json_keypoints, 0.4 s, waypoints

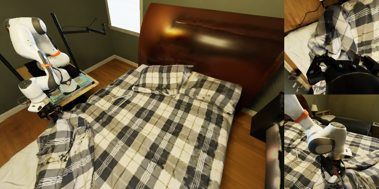R 367 -270 250, 1 1 -100, 25 97 1, 85. Camera 1244 -251 1053, -44 54 -72, 78 63 0
{"arm": {"points": [365.1, -270.9, 370.5, 353.6, -320.5, 249.9, 379.6, -219.2, 251.1]}}

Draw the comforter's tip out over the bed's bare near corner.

{"arm": {"points": [372.5, -284.1, 367.4, 359.4, -335.5, 247.6, 385.6, -234.1, 247.1]}}
